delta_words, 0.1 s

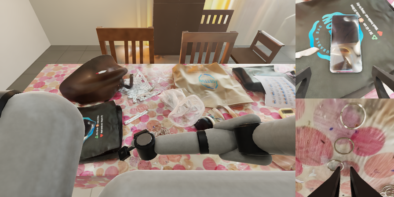R -2 641 287, 13 99 5, -38 0 92, 14. L -363 546 293, 22 69 68, 95 -1 -31, 88. Base. Camera 658, 0 71 70, 100 0 0

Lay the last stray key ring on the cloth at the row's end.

R left 5 up 13 away 4 tipaway 1 tipleft 1 open 5 L right 0 tipaway 0 open 2
